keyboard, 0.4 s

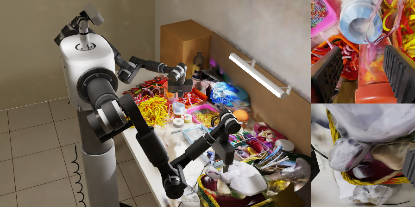R 307 1180 1222, 4 100 1, 35 0 -94, 80. L 142 1192 1829, -1 91 41, -100 1 -4, 39. Camera 1342, 0 56 83, 100 0 0

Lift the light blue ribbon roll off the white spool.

L> d24 f31 s2 i2 e8 j1 x2
